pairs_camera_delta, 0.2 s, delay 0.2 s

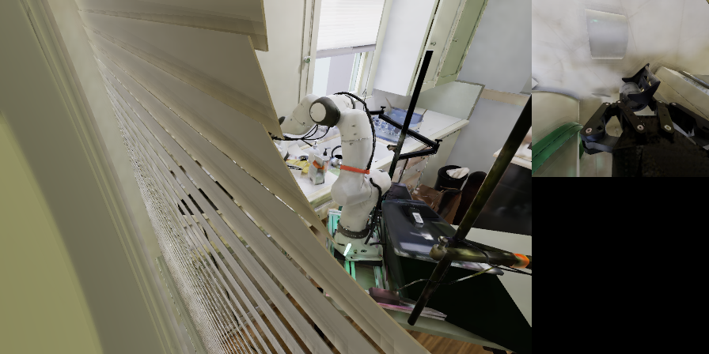R -55 35 1495, -46 72 52, -56 22 -80, 54. Camera 938, 0 -83 -56

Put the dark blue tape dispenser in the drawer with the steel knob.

position x=+6 y=+1 z=-6 rotation rx=-0.8 ry=+0.9 rz=-0.6 grip=-40
